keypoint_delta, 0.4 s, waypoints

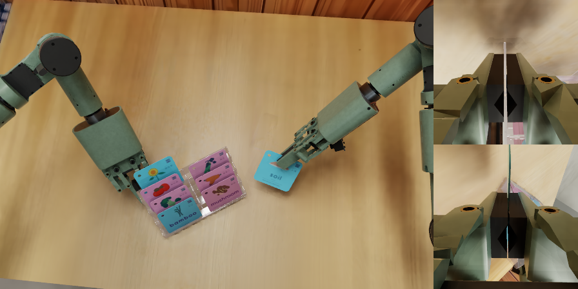R 119 691 170, -65 63 -43, -19 -68 -71, 1. L -181 747 110, 32 72 -62, 89 0 46, 2. Camera 781, -3 96 28, 100 3 0

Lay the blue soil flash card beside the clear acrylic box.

R509534492480480504479483515 L500500500496500498504500502
